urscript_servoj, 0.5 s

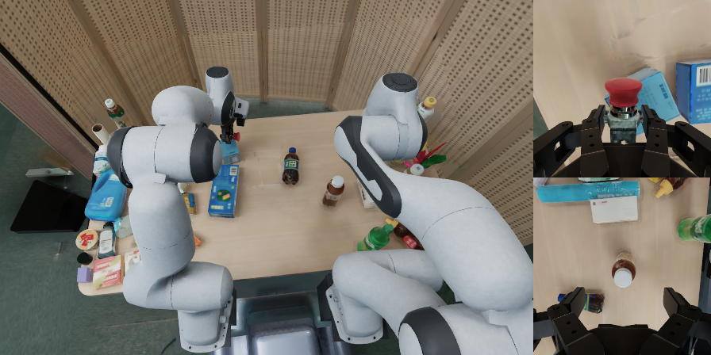R joints 0 -42 0 -154 0 113 45, 333 -251 321, 3 0 -100, -100 0 -3, 85. L joints -6 25 -3 -114 2 138 47, 602 163 109, -1 1 -100, -98 21 2, 40. Camera -124 36 1105, 47 -1 -88, -5 -100 -1
servoj([0.0045, -0.7262, -0.0053, -2.6811, -0.0022, 1.9809, 0.7831]) # right
rq_move(0) # right
servoj([-0.0966, 0.4387, -0.0477, -1.9855, 0.0392, 2.4064, 0.8231]) # left
rq_move(134) # left

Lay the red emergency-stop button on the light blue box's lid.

servoj([-0.0727, 0.3475, -0.0473, -2.1185, 0.0302, 2.4632, 0.8605]) # left
rq_move(255) # left
